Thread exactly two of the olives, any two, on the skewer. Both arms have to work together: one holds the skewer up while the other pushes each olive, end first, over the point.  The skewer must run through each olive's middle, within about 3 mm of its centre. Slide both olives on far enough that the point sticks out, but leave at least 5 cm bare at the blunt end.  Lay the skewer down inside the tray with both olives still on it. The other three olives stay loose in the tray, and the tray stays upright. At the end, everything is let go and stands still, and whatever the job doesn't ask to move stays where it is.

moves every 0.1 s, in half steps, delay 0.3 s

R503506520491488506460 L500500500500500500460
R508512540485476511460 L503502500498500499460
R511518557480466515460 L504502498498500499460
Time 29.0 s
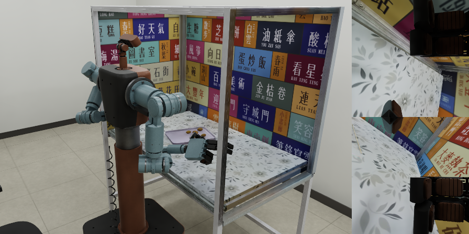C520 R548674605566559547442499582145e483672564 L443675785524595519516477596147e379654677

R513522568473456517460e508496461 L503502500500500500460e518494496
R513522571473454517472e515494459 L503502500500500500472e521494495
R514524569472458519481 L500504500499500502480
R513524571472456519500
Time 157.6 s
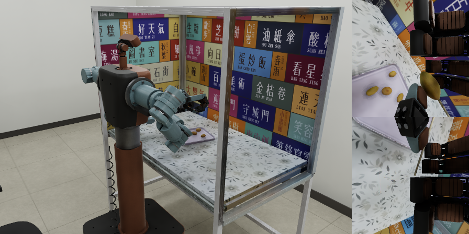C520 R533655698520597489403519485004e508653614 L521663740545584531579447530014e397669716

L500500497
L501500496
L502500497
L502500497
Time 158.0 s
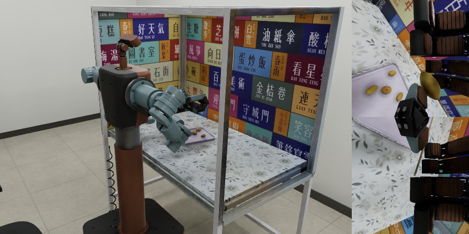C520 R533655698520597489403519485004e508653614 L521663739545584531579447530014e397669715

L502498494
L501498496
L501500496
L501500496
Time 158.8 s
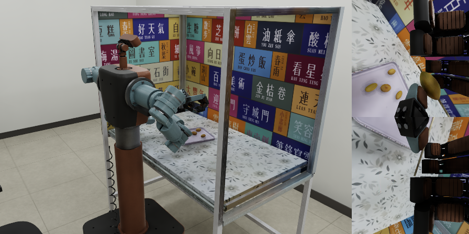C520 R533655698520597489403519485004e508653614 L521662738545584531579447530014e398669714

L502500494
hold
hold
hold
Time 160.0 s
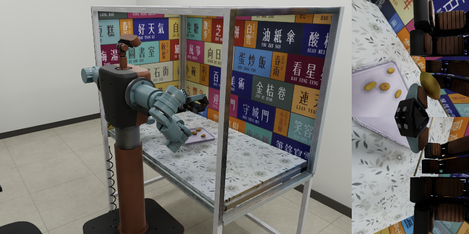C520 R533655698520597489403519485004e508653614 L522662736545584531579447530014e398668713

L501500496
L501498496
L502498497
L502500494
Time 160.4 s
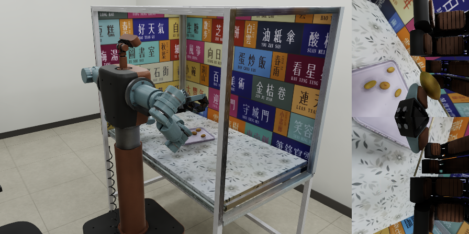C520 R533655698520597489403519485004e508653614 L522662735545584531579447530014e398668712

L502500494
hold
L501500496
L501498496
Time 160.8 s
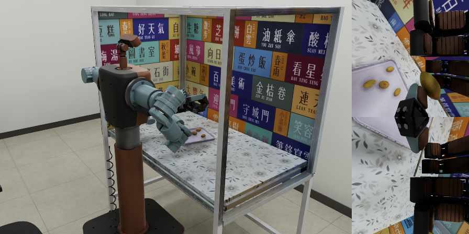C520 R533655698520597489403519485004e508653614 L522662734545584531579446530014e398668711

L501498496
L501500496
L501500496
L501498496
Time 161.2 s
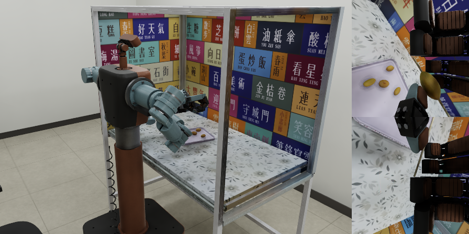C520 R533655698520597489403519485004e508653614 L523661733545584531579447530014e398668710

L502500497
L503500495
L501500496
L501498496
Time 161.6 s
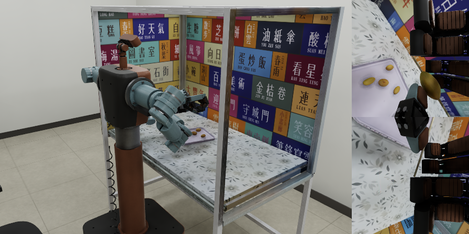C520 R533655698520597489403519485004e508653614 L523661732545584531579447530014e398667710

L501498496
L501500496
L501500496
L501500496
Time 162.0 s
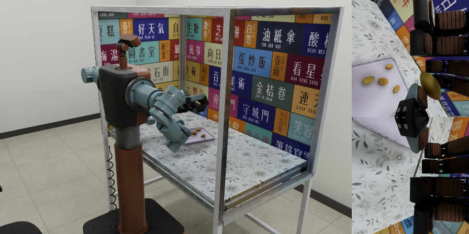C520 R533655698520597489403519485004e508653614 L523661731545584531579447530014e399667709

L501500496
L501500496
L501500496
L501498496
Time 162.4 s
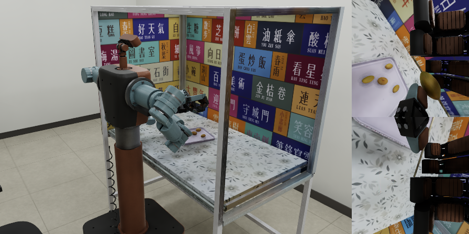C520 R533655698520597489403519485004e508653614 L523661731545584531579446530014e399667708

L501498496
L503500495
L502500494
L501500496e497504508
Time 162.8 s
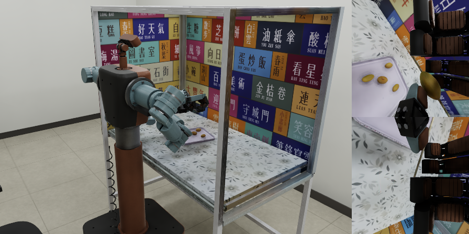C520 R533655698520597489403519485004e508653614 L523661730545584531579447530014e399667708

L501500496e497504508
L501498496
L502498497
L501500496
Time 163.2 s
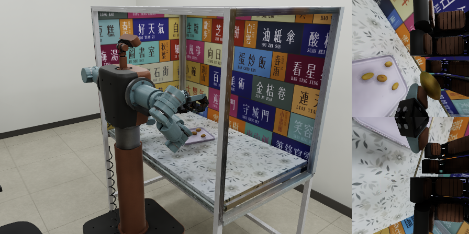C520 R533655698520597489403519485004e508653614 L524661728545584531579447530014e399666708

L501498496
L501498496
L501500496
L501500496
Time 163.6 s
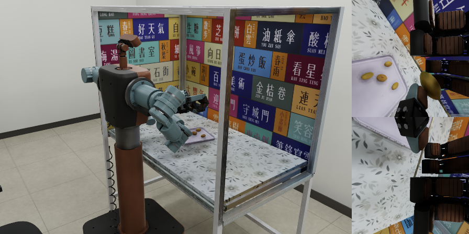C520 R533655698520597489403519485004e508653614 L524661728545584531579447530014e399666708

hold
hold
hold
hold
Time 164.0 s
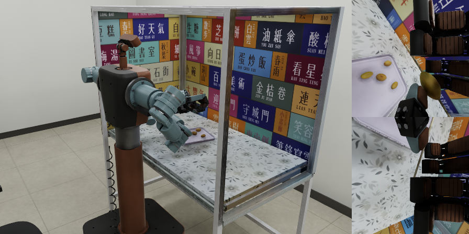C520 R533655698520597489403519485004e508653614 L524661727545584531579446530014e399666707

L500500503500500500515
L499500504500500500515
L499500504500500500505
hold
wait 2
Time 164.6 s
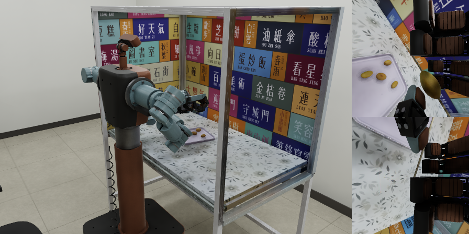C520 R533655698520597489403519485004e508653614 L524661727545584530579447530021e399666707

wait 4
L499502502500500500520
L499502502500500500520
L496496502500500500508
L494490501
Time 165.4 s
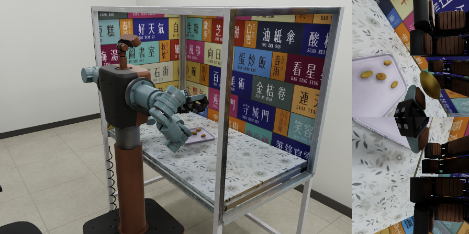C520 R533655698520597489403519485004e508653614 L524661727545584530579447530032e399666707

L487480498
L481470496
L478466496
L477464498
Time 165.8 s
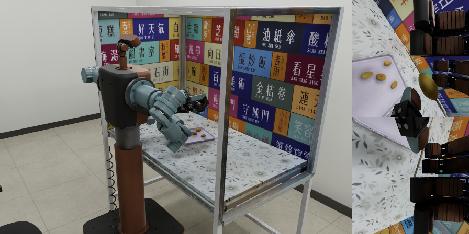C520 R533655698520597489403519485004e508653614 L523658727545584530579447530039e397667708

R503500492e514496498 L481474499
R504500484e519500491 L487484501
R509500467 L494494501
R514502453
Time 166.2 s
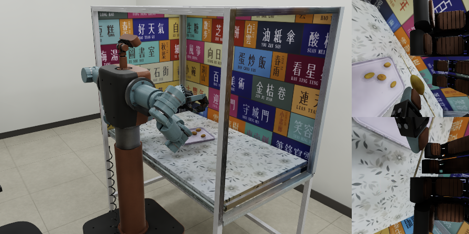C520 R533655697520597489403518484004e509654612 L518651727545584530579447530039e394669710

R518502441
R519500432
R522502425
R523502420
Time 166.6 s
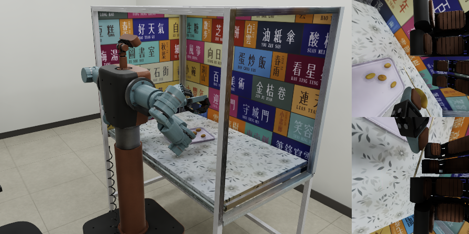C520 R535655688520597490403518484004e513656606 L518650727545584530579447530039e393669711

R523502420
R523502420
R523502423
R521502426
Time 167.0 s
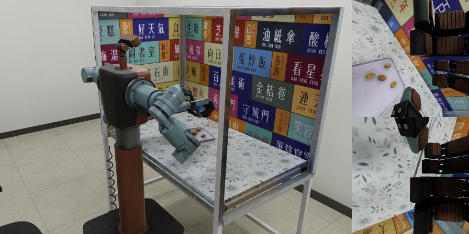C520 R540655671520597490403518484004e519661593 L518650727545584530579447530039e393669711

R517502438
R516502447
R511502464
R506502477
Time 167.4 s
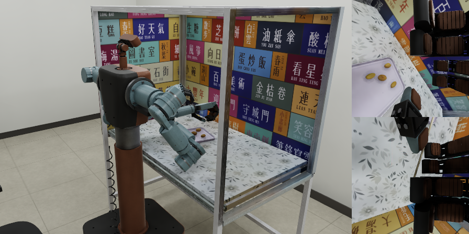C520 R544655656520597490403518484004e522663579 L518650727545584530579447530039e393669711

R504502488
hold
hold
hold
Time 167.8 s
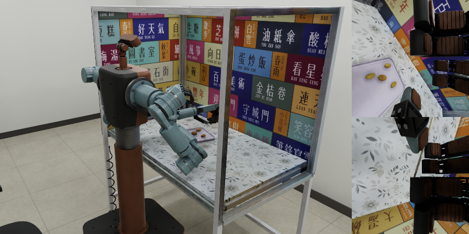C520 R546656650520597489403518484004e523663573 L518650727545584530579447530039e393669711

hold
L502524504497498508513
L505546506495496514513
L506568509493492520506
L509584511490490525500
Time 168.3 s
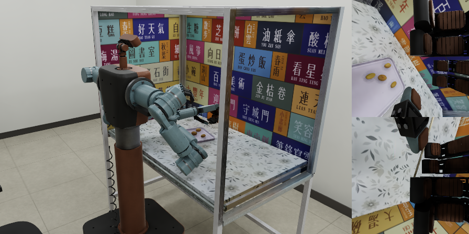C520 R546656650520597489403518484004e524663572 L518652727543585530580449531046e393669711

L509586511489492526500
L509586511490492527500
L512586511491492526500
L515584513490492525500
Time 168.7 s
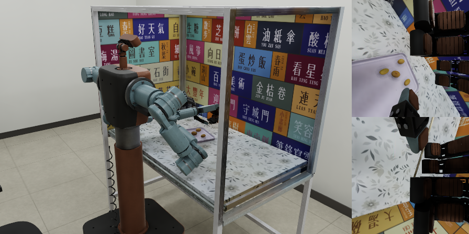C520 R546656650520597489403518484004e524663572 L519670729525593525586466539051e395668710

L524582515491492523500
L531580515493494520500
L525558510492496514500
L516536504496496509500
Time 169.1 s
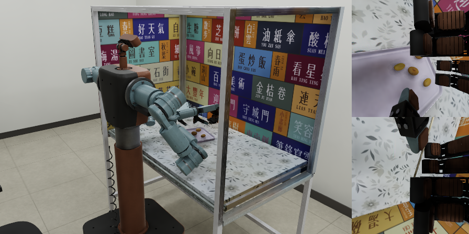C520 R546656650520597489403518484004e524663572 L522689733504598520588487546051e400666709

L508516503
hold
hold
hold
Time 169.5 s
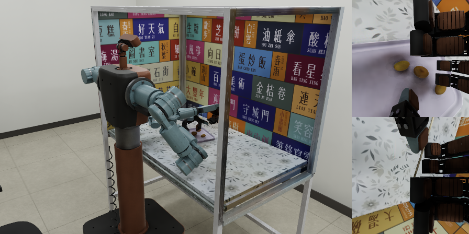C520 R546656650520597489403518484004e524663572 L526699734496598517587495549051e408662707

hold
L508504516
L515508530
L518520540497498500500
L520530544
L511528525
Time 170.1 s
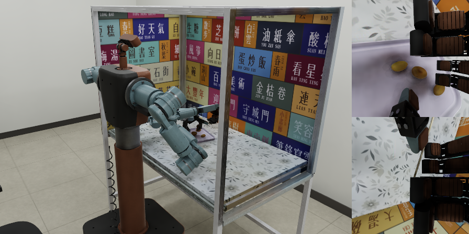C520 R546656650520597489403518484004e524663572 L528699737496598517587495549051e411661709

L504524505
L501514498
L500504500
L500502500500500500505
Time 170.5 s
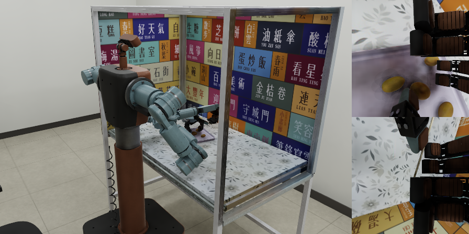C520 R546656650520597489403518484004e524663572 L531705743497598517587494549051e415659713

L498502499500500500505
hold
hold
hold
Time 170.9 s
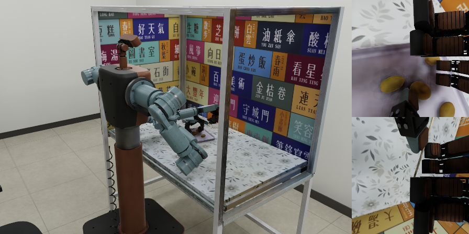C520 R546656650520597489403518484004e524663572 L531705743497599517587494549052e416659712

hold
L497498498
L496496495
L492498494
L490500493
L492502494
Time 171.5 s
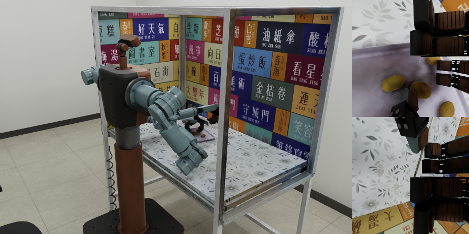C520 R546656650520597489403518484004e524663572 L530705743497599516587495550053e415659712

L496504495
hold
hold
hold
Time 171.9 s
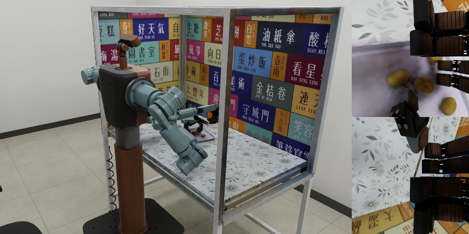C520 R546656650520597489403518484004e524663572 L529705741497599516587495550054e414660711

hold
L499502502
L500504500
L500504500
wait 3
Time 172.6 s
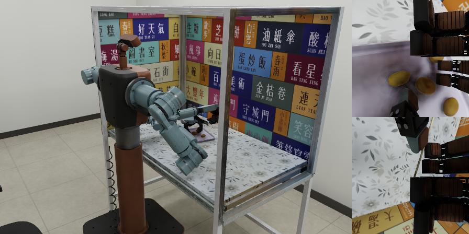C520 R546656650520597489403518484004e524663572 L529706741497599516587495549054e414660711

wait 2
L501498498500504500500
L501496498500508500500
L500496503503508500500
L502498501502510501500
L504500498500514500500
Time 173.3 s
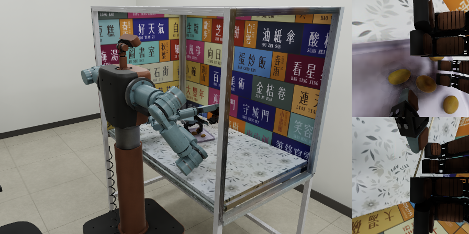C520 R546656650520597489403518484004e524663572 L529706740497599515588496547054e413661713

L502502501501510498500
L499506502
L500504500
L501502498
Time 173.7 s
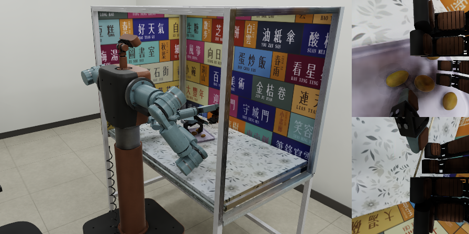C520 R546656650520597489403518484004e524663572 L529706741498599516591495541054e412663719

L500502497
L498504499
L498506499
L501506498
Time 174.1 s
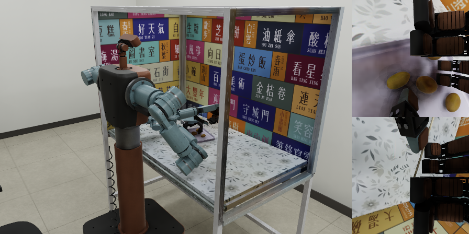C520 R546656650520597489403518484004e524663572 L529707741498599516591495540054e412663720

L501504498
L498504499
L498504499
L500506497
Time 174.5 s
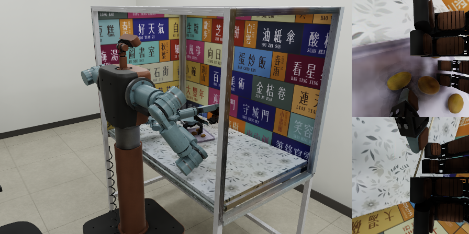C520 R546656650520597489403518484004e524663572 L529708741498599516591495541054e412663719

L501504498
L500504500
L498506499
L498506499
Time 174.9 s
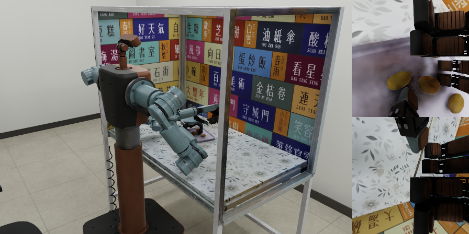C520 R546656650520597489403518484004e524663572 L529708741499599516591494540054e413662719

L500500500
L500500500
hold
hold
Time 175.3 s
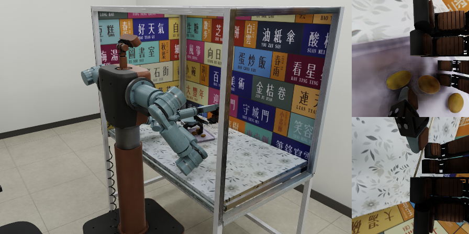C520 R546656650520597489403518484004e524663572 L530708741499599516591494541054e413662719

L500500500500500500463
L502498501500500500463
L502500501
L503502502
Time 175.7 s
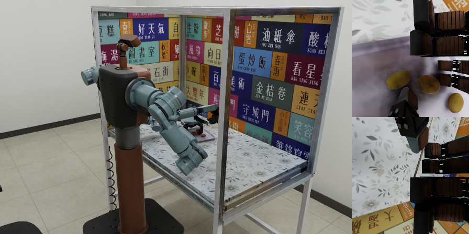C520 R546656650520597489403518484004e524663572 L530708741499599516591494540025e413662719

hold
L502500501
hold
hold
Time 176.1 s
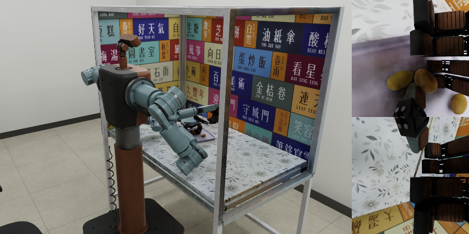C520 R546656650520597489403518484004e524663572 L530709741498599516591495540019e414662719

hold
hold
L500500500500500500494
L500500500500500500494
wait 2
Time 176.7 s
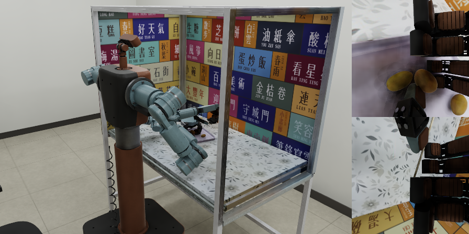C520 R546656650520597489403518484004e524663572 L530709741498599516591495540019e414662719

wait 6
L500486500
L500472500
L499458504502502497500
L497448508503504495500
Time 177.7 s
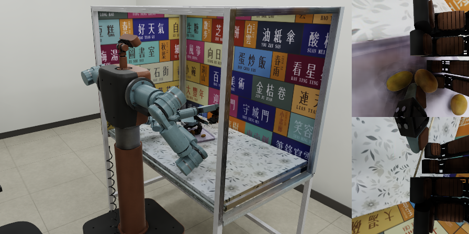C520 R546656650520597489403518484004e524663572 L530708741498599515591495541018e413662720

R499500504 L491450516505508489500
R497500510 L488454523507512483500
R496500522 L485464528506514482500
R494500535 L485470531507516480500
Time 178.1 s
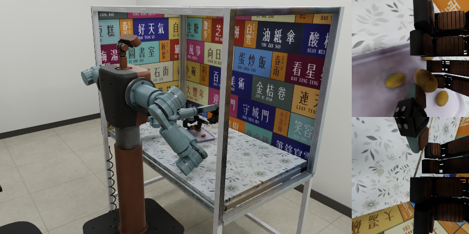C520 R546656650520597489403518484004e523663573 L529698742504599517592490537018e409665726

R489502549 L485472531505516479500
R488502558 L483472530504516481500
R488502565 L485474531504514481500
R488502572 L485474531505514479500
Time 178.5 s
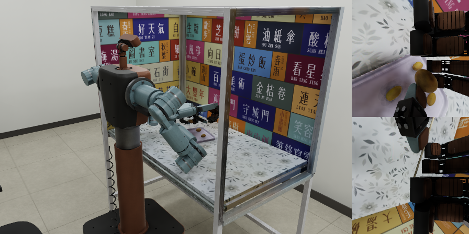C520 R545656657521597489403519484004e522662580 L526690748522596519593474525018e404667734

R487502577 L486472529505516479500
R487502577 L486472529505516479500
R485500576 L486472529505514479500
R486500574 L489470526504514481500
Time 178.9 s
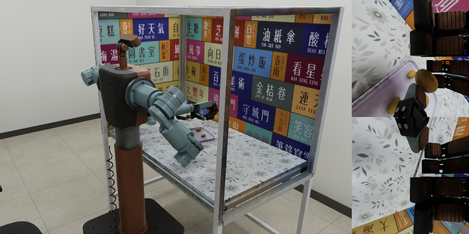C520 R543657672520597489403519485004e520660593 L523683754539590518590458512018e404666742

R487502569 L492468514504516481500
R486500564 L497466505505516479500
R489500553 L504462488505516479500
R492500546 L509458474504514481500
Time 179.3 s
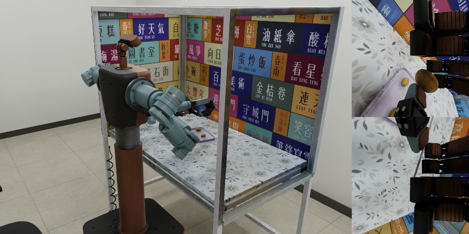C520 R540658688520597489403518485004e516656605 L520676758556581516583443500018e409661750

R495500531 L507468476502510487500
R496500519 L506480485503508492500
R499500509 L503492492
L503496500
